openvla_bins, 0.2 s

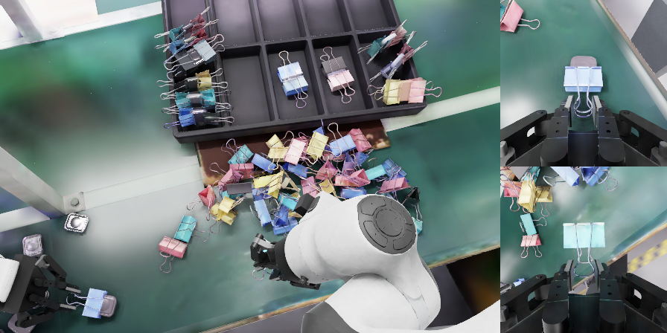R 33 177 767, -36 35 87, 82 55 11, 25. L -353 255 859, 55 41 73, -16 91 -39, 22. Camera 936, 0 -37 -93

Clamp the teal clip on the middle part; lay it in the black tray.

117 132 126 139 118 104 0 128 128 128 128 128 128 0
